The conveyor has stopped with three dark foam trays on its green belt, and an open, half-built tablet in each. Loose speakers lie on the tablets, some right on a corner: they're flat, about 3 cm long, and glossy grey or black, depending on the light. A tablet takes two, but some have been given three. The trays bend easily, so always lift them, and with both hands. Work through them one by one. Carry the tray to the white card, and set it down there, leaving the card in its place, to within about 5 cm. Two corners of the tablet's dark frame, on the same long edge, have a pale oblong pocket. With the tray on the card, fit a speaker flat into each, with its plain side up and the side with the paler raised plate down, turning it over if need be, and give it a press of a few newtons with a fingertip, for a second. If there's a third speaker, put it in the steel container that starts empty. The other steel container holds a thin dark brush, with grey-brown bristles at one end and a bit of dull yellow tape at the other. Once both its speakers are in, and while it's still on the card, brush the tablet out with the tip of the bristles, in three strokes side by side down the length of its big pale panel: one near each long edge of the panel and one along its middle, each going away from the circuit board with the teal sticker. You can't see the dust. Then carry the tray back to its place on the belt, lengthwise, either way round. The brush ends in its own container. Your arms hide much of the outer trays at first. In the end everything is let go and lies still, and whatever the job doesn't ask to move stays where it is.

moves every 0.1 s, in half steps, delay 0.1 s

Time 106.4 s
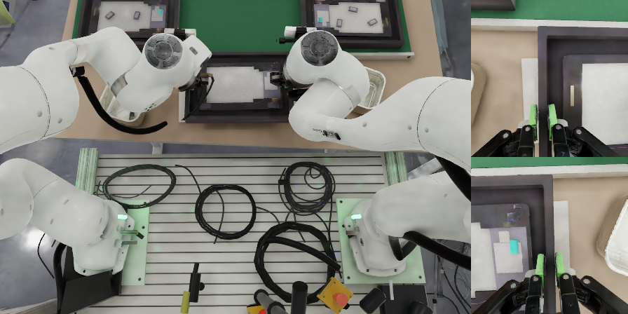C572 R539722381499595532600500503011e599608279 L466723379499595532600500502012e402608281

R501462606 L501462604
R502488624 L502486624
R501506634 L501502634
R501502634 L501498634
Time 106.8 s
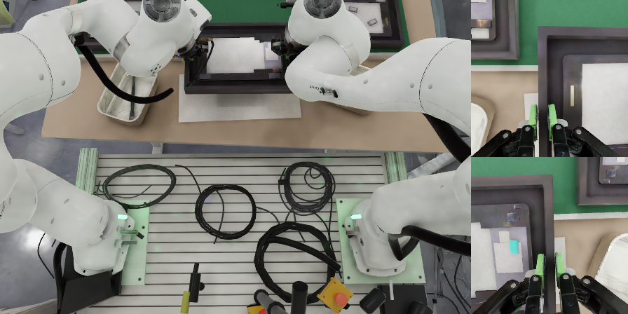C572 R539718405499595531600501503011e597608293 L467719402499595531600500502012e406608293

R501498632 L499494632
R501500630 L499496630
R502520624 L499516626
R502538618 L500534618
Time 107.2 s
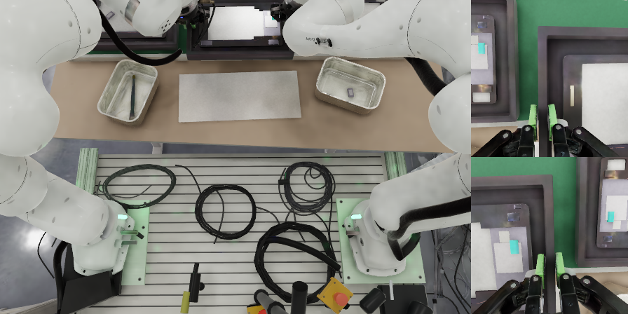C572 R539719431498595531600501503011e595613316 L466719429499595531600500502011e414613312

R504558580 L500554582
R503562550 L499558552
R503544516 L497540516
R502522506 L498520508
